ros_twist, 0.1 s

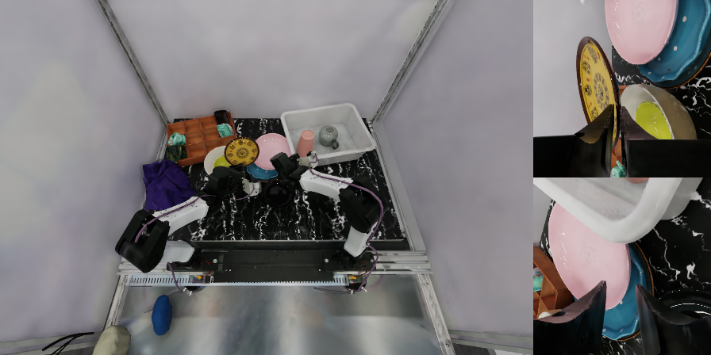R 392 -70 113, 80 -18 -57, -57 -52 -63, 30. L 350 121 163, 76 -55 -35, -43 -3 -90, 4. Camera -178 15 971, 51 0 -86, 0 -100 0

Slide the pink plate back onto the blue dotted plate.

right_twist: {linear: {x: 0.034, y: 0.015, z: -0.062}, angular: {x: -0.04, y: 0.05, z: -0.01}}
right_gripper: {position: 0.029}
left_twist: {linear: {x: 0.000, y: 0.000, z: 0.000}, angular: {x: 0.00, y: 0.00, z: 0.00}}
left_gripper: {position: 0.000}
